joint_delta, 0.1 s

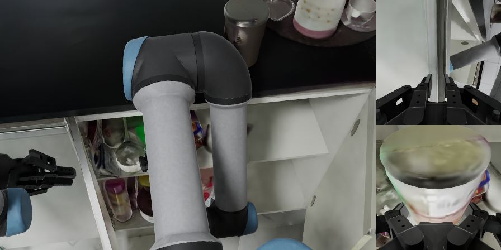R joints -189 -7 126 -261 -89 -1, 505 -154 -296, 79 -10 -61, -13 -99 0, 85. L joints -187 -66 145 -176 -151 -12, 346 87 -37, -5 -88 -48, 4 -48 88, 20. Camera -114 -32 696, 56 -17 -81, -29 -96 0

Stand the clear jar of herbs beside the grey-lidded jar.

R500500496509501500460 L500500500500500500499
